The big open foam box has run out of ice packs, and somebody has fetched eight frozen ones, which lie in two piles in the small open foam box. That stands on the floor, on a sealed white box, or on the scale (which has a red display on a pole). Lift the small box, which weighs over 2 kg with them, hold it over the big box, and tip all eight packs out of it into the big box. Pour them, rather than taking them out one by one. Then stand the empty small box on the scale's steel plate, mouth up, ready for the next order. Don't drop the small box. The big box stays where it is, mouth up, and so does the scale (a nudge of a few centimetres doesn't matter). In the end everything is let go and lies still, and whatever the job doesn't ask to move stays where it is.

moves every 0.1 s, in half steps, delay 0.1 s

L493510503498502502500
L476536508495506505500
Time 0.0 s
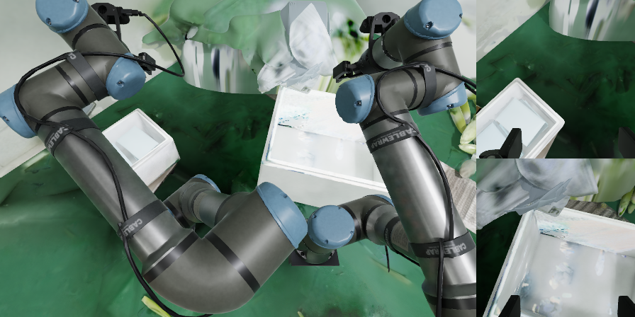C561 R582639390500588548600499501087 L427636392500586550600500500088

L451578514489514508500
L430622517482522513500
L417656513475528516500
L415684502473534518500
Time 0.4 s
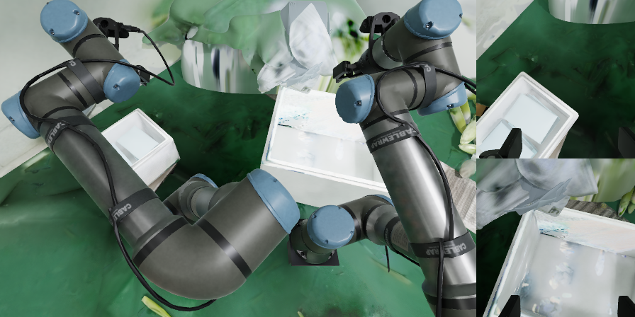C561 R582639390500588548600499501087 L418651395499590543599506490088

L419702487469538515500
L432712471467542513500
L447712455466544511500
L463702439468546509500
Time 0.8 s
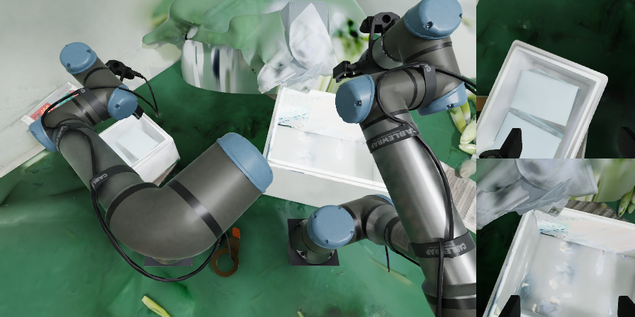C561 R582639390500588548600499501087 L404688392498597525593511464088

L479684430471544505500
L494658428473540502500
L503628434476534500500
L507592444482526499500
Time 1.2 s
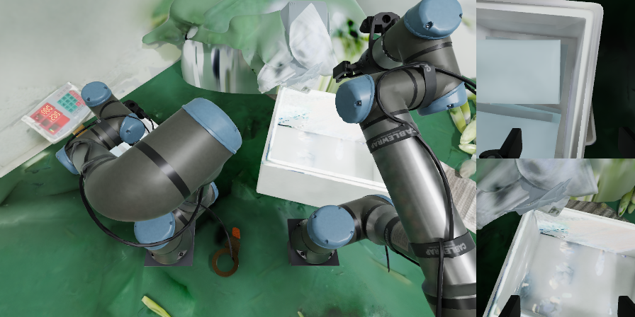C561 R582639390500588548600499501087 L400720380499600507579505439088

L506556463490516500500
L505524483496506499500
L503508496
hold
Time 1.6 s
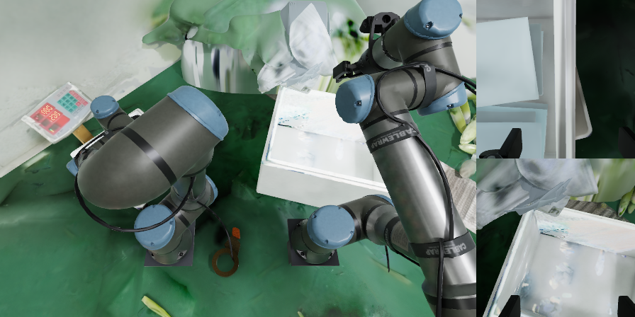C561 R582639390500588548600499501087 L401730373500600501573501431088

hold
hold
hold
L500512500500500500460
L500524500500500500460
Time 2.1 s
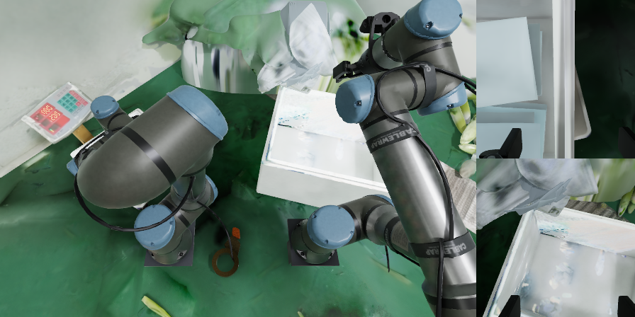C561 R582639390500588548600499501087 L401730374500600500573500431087

L500534500500500500460
L502534500500500500471
L502532498500500500486
L502530498
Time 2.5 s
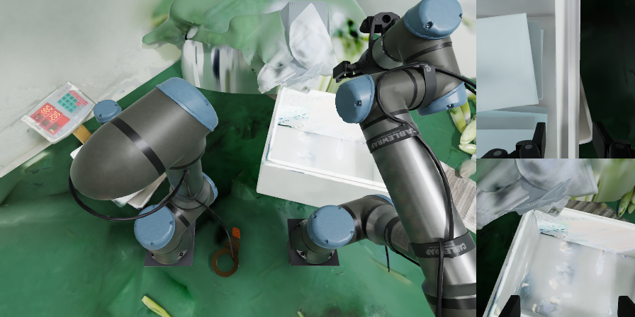C561 R582639390500588548600499501087 L401736374499600501573501431045

L502528498
L502520498
L503518496
L500518498
